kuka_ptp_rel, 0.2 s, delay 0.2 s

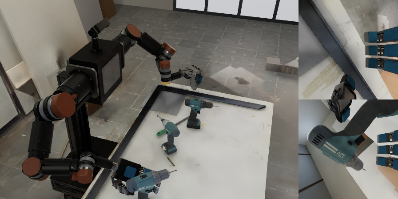R joints 117 -38 56 91 -115 31 -136, 505 -584 133, 69 -60 40, -68 -73 7, 95, tips -101 -48 145, -135 -162 144, -107 -180 141, -78 -194 139. L joints -140 -74 -25 92 40 -119 103, 528 466 82, 2 3 -100, 8 100 4, 41, tips -101 63 137, -101 119 137, -74 133 135, -43 141 126. Camera 871 -1475 1294, -28 78 -56, 94 34 0

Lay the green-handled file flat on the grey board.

R: PTP_REL {A1 -1.04, A2 -0.10, A3 0.63, A4 1.94, A5 -2.80, A6 0.25, A7 2.62}
R: GRIP(74.2)
R: SET_thumb({thumb_x 0.7, thumb_y -4.3, thumb_z -1.8})
R: SET_index({index_x 10.6, index_y 14.7, index_z 0.8})
R: SET_middle({middle_x 9.7, middle_y 14.5, middle_z 0.8})
R: SET_ring({ring_x 8.3, ring_y 13.5, ring_z 0.3})
L: GRIP(42.7)
